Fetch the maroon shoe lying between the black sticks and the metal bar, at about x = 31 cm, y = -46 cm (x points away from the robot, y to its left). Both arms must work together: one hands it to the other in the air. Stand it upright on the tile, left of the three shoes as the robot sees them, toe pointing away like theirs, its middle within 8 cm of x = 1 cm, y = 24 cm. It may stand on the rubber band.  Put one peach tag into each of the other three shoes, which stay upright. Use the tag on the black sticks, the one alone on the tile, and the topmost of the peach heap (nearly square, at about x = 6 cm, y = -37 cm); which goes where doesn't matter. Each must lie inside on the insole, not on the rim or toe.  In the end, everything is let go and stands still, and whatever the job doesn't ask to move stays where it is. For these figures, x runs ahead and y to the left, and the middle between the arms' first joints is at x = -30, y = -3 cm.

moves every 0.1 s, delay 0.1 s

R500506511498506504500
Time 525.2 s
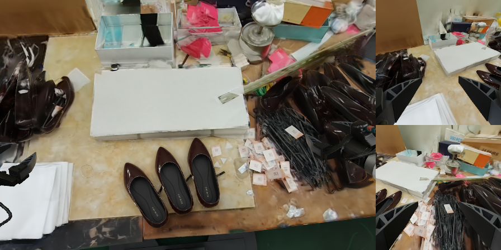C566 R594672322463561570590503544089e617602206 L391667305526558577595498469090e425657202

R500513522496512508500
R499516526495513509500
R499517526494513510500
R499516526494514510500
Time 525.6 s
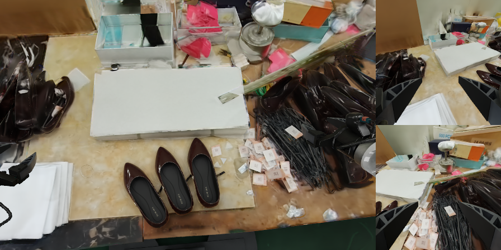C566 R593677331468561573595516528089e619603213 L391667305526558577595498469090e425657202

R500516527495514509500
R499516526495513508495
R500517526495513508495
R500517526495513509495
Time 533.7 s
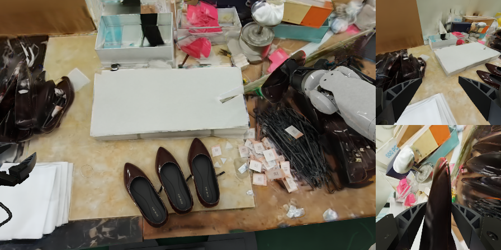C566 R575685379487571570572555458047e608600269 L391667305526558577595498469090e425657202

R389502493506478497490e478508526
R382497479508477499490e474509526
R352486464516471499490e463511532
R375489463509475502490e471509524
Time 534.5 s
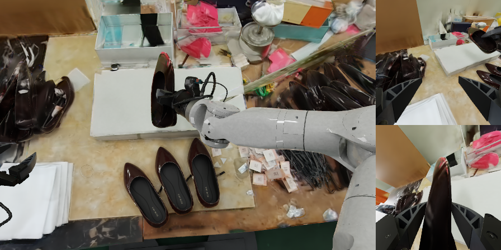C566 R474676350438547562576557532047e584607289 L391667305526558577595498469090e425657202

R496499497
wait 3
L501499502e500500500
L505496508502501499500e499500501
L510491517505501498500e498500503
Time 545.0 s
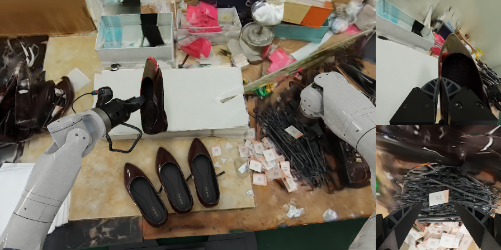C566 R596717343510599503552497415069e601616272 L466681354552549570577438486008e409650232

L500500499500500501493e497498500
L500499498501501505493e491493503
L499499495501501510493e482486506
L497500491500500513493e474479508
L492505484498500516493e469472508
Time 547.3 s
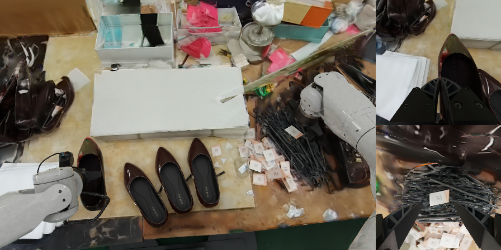C566 R596717343510599503552497415069e601616272 L417701297477590537596514526008e378608226

hold
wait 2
L500507500
L500513500
L502516499
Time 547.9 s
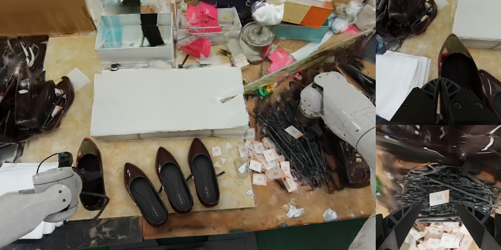C566 R596717343510599503552497415069e601616272 L416703297476590537595515527008e378608226

L502516499
L502514499
L502513499
L502513499
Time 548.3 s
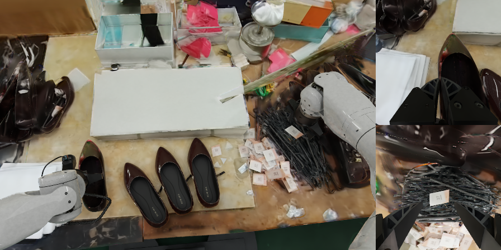C566 R596717343510599503552497415069e601616272 L416709297476590537595515527008e379611227

L502512499
L503511499
L503510500
L502509500
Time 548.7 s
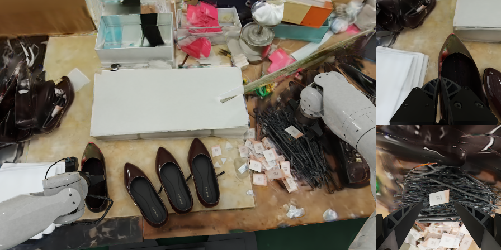C566 R596717343510599503552497415069e601616272 L416713297476590536595515527008e380613228

L502508500
L502507500
L502507499
L502506499
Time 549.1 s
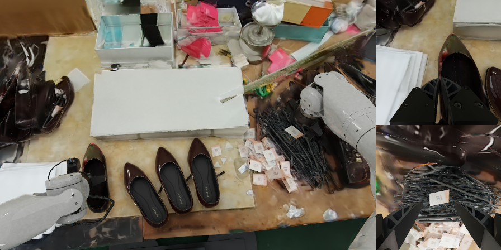C566 R596717343510599503552497415069e601616272 L416715297476590536595515527008e380614229

L502506500
L502506500
L502505500
L502505499
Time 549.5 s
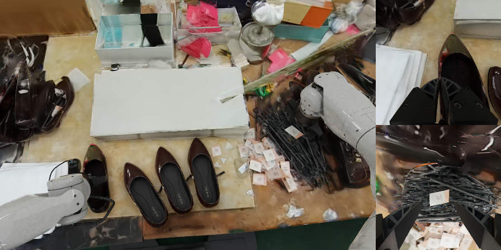C566 R596717343510599503552497415069e601616272 L416718297476590536595515527008e381615229

L502506500
L502506500
L503505500
L503505500
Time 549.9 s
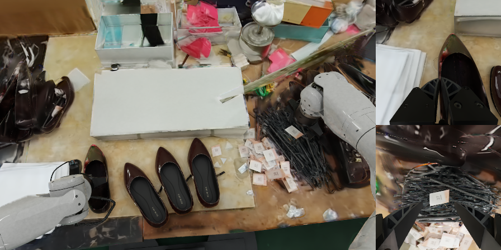C566 R596717343510599503552497415069e601616272 L416719297476590536595515527008e381616229

L502505500
L502505499
L502504500
L502502500500501500527
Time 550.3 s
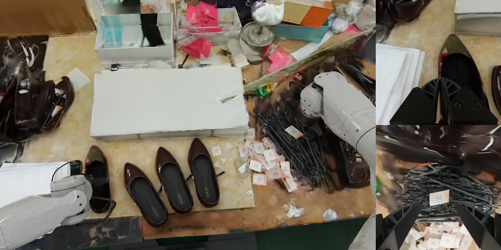C566 R596717343510599503552497415069e601616272 L416721297476590536595515527008e381617230

L502501500500501500527
L502501499500500500519
L502502499
L502502499
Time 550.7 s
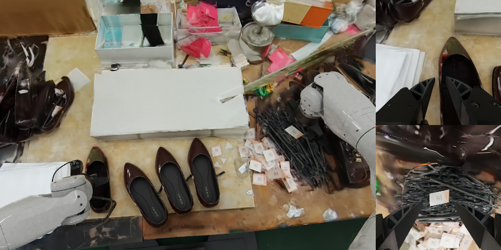C566 R596717343510599503552497415069e601616272 L416721297476590537595515527033e381617230

hold
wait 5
L500485497
L499471494
L493461495500500500505
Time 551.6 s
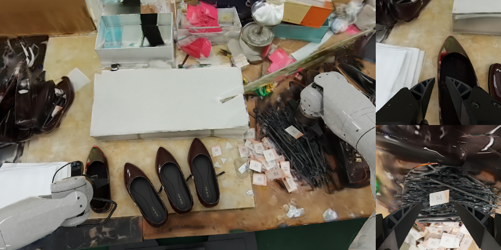C566 R596717343510599503552497415069e601616272 L417716295477590536595514526033e380614228

L489458495500500500505
L481452495501500501520
L475447494501500501518
L472445494501499501526
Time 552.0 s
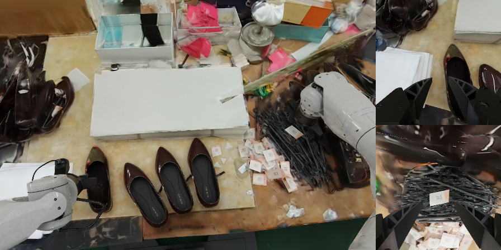C566 R596717343510599503552497415069e601616272 L412698291478591535596514525054e377600219

L471444495502499501518
L471444495502499501526
L470444494501499502518
L480466498501499502509
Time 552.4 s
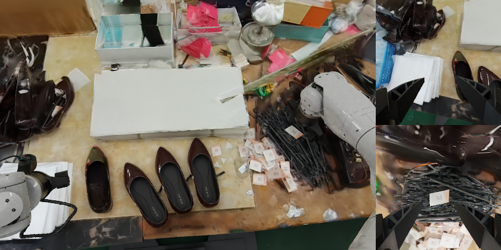C566 R596717343510599503552497415069e601616272 L403680288478591535596514525084e377585208

L491487501
L499498500
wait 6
R501502500500500499492
R501504499499500499492
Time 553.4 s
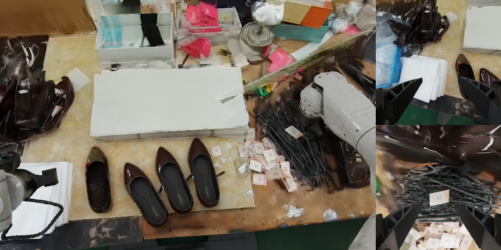C566 R596717343510599503552497415067e600616273 L399674288476590536595515526088e378579203

R501505499499500499495
R502505499
R502505499
R502506499
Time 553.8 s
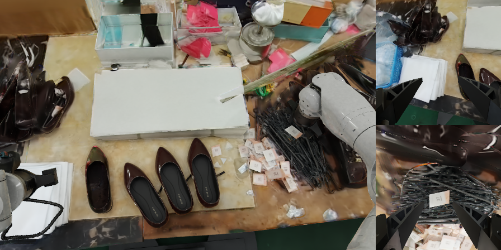C566 R597719343511599502552496415063e599617273 L399674288476590536595515526088e378579203

R501506499
R501505499
R501505499
R501506499
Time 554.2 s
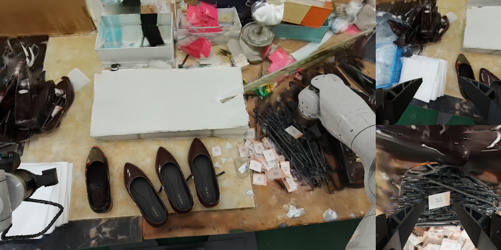C566 R597721343511599502552496415063e599618274 L400674288476590536595515526088e378579203

R501506499
R501505499e496508499
R502505499e496508499
R500505499
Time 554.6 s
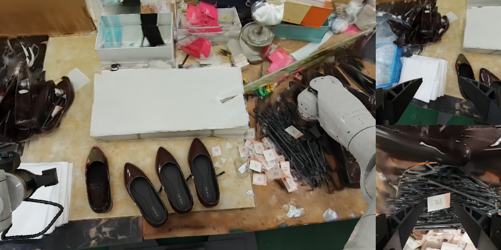C566 R597723343511599502552496415063e598619274 L400674288476590536595515526088e378579203

R500504500
R500503500
R501503500
R501504500
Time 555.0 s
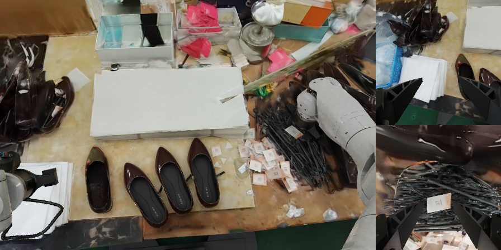C566 R597724343511599502552496415063e597621274 L400674288476590536595515526088e378579203

R501504499
R501503499
R501503499
R501503499
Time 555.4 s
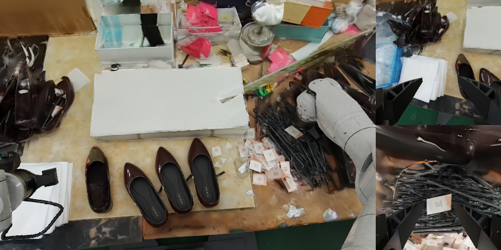C566 R598725343511599502552496415063e596621274 L400674288476590536595515526088e378579203

R501504499
R500500500
R500500500
hold
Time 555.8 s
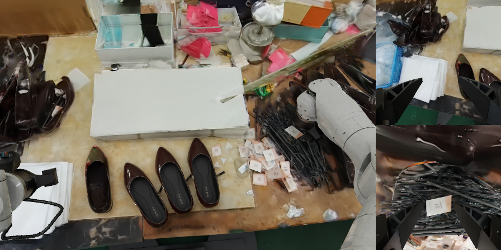C566 R598726343511599502552496415063e596621274 L400674288476590536595515526088e378579203

hold
hold
R500500500500500500494
R500500500500500500494
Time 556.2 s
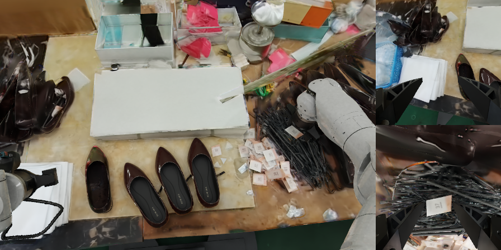C566 R598726343511599502552496415061e596621274 L400674288476590536595515526088e378579203

R500500500500500500486
R500500500500500500488
R499500500500500500493
hold
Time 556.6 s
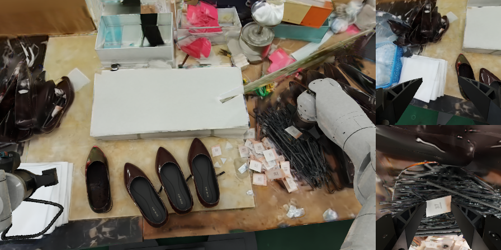C566 R598726343511599502552496415051e596621274 L400674288476590536595515526088e378579203

hold
hold
R499500500500500500506
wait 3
R499495500
R499489500
R489481496501502500500
R482476492501504500500
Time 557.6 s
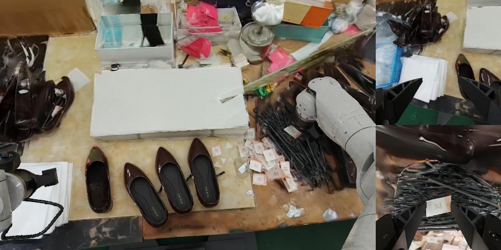C566 R596722342512599502551496414051e598620273 L400674288476590536595515526088e378579203

R472483490500505502500
R470492489501506502500
R469496487501505501500
R470497486500505501500
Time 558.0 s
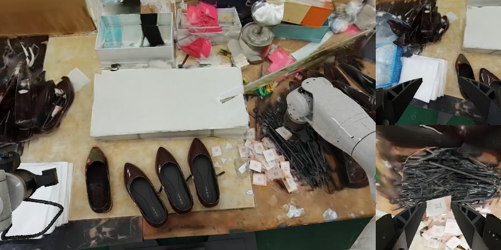C566 R583717337509600502544498410051e602618270 L400674288476590536595515526088e378579203

R468496488500506501500
R469497487500506501500
R468497487500505502500e499508495
R469497487500505501500e498510496
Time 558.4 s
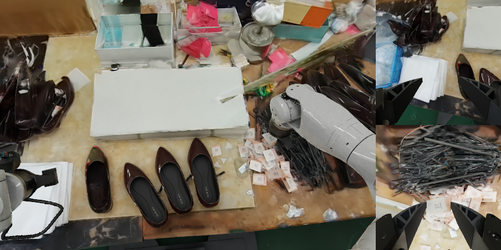C566 R571716332508600501537498407051e603619269 L400674288476590536595515526088e378579203

R468497489500506501500
R467497488500505502500
R467497488500505502500
R468497487500505501500
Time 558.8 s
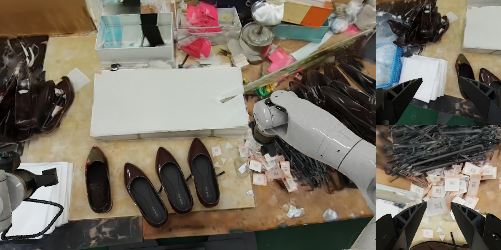C566 R557715325506600500528499404051e601622268 L400674288476590536595515526088e378579203

R467497488501505501500
R467497487501505501500
R468497488500505501500
R468497488500505501500
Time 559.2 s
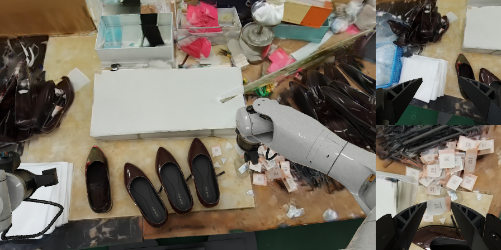C566 R545713320504600501521500402051e599624269 L400674288476590536595515526088e378579203

R468497488500505501500
R468498487500505501500
R468498487500505501500
R467498487500505501500
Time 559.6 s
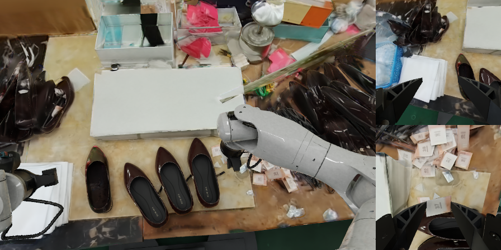C566 R530712313502600500512500401051e594628271 L400674288476590536595515526088e378579203

R470498489500504501500
R481499493
R486500494500502500500
R486499495501503500500
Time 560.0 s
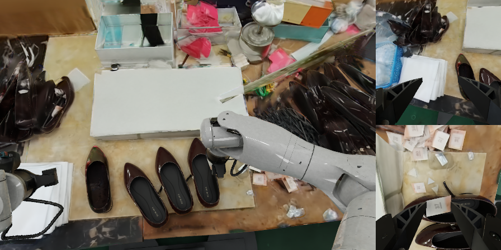C566 R521711309502600500507500400051e589633272 L400674288476590536595515526088e378579203

R484499494500503501500
R486499495500503502500
R490499497500503501500
R492499498
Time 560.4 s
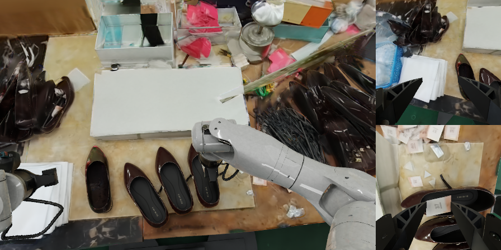C566 R515711307501600500504500400051e585640268 L400674288476590536595515526088e378579203

R493500499
R496500500
R497500499500502499500
R498501500500502501500
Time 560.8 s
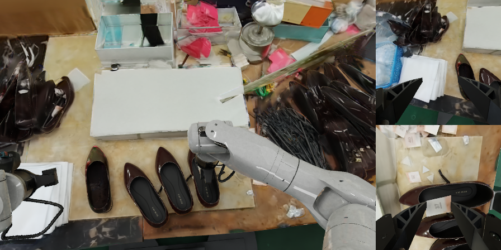C566 R512711306499600500505500400051e583642267 L400674288476590536595515526088e378579203

hold
hold
hold
hold
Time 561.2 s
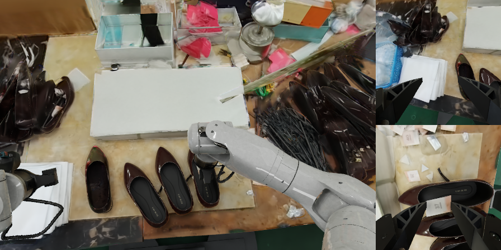C566 R512711305498600500503500400051e583643266 L400674288476590536595515526088e378579203

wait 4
R502512499501501499500
R502521497501502498500
R501520495
R500515499
R500514500
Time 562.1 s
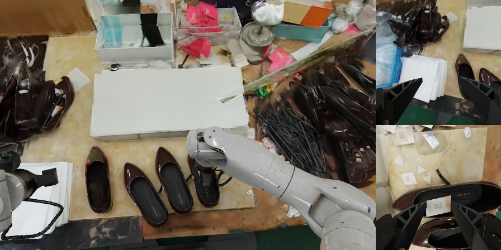C566 R513717305500600501501501400051e581646263 L400674288476590536595515526088e378579203

R499513499
R499510499e499499503
R499508500e500497504
R502504501
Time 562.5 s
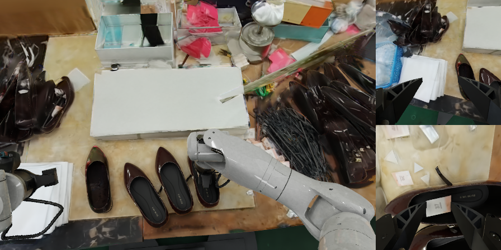C566 R512722305500600501501501400051e580647262 L400674288476590536595515526088e378579203

R501504500
R500504500
R500506500
R499506500
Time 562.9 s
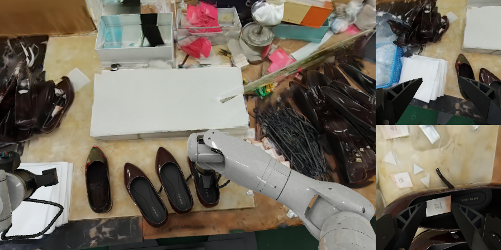C566 R513724305500600501501501400051e580647263 L400674288476590536595515526088e378579203

R499505500
R499502500500500500514
R499500500500500500511
R499500500500500500506
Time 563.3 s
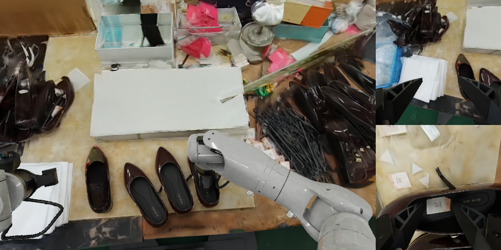C566 R513726305500600501501501400061e580647262 L400674288476590536595515526088e378579203

hold
hold
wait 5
R500486500
R500471500
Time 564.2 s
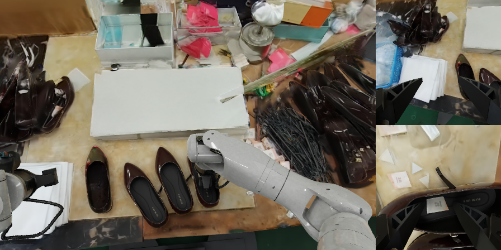C566 R513725304500600500501500400061e580647263 L400674288476590536595515526088e378579203

R510462505501498500500
R518461506501497501500
R522475507501490500500
R518489505500484500500e519478507
